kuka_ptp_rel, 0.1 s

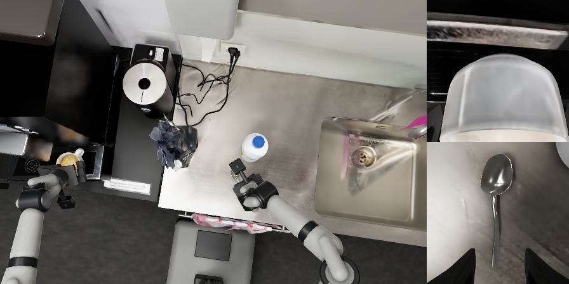R joints -80 32 -92 -92 103 46 19, 409 -67 256, 17 13 -98, 63 -77 1, 35. L joints -63 90 -67 -88 -83 -40 -2, 381 527 346, 45 12 -89, -27 96 -1, 89. Camera 350 40 1465, 16 2 -99, 15 -99 0

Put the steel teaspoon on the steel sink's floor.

R: PTP_REL {A1 -0.67, A2 -2.28, A3 -3.10, A4 2.40, A5 0.63, A6 -1.91, A7 -1.53}
R: GRIP(36.2)
L: PTP_REL {A1 -0.76, A2 0.94, A3 -0.33, A4 -0.99, A5 0.39, A6 -0.72, A7 -0.29}
L: GRIP(89.9)
